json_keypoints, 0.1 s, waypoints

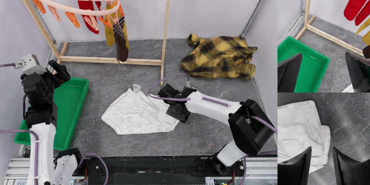R 227 -141 42, 37 -20 -91, -51 -86 -2, 41. L 315 372 284, 95 24 -18, 28 -92 29, 84. Camera -173 1 946, 50 4 -86, 1 -100 -4
{"right": {"points": [183.0, -116.9, 151.2, 242.6, -114.3, 42.7, 211.3, -167.0, 41.5]}, "left": {"points": [200.3, 343.4, 305.4, 329.6, 324.2, 299.0, 300.2, 419.8, 269.2]}}

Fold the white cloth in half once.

{"right": {"points": [181.7, -119.9, 150.4, 239.7, -120.4, 41.1, 207.7, -172.2, 41.3]}, "left": {"points": [201.2, 346.2, 316.5, 331.0, 329.6, 316.3, 301.1, 425.0, 286.2]}}
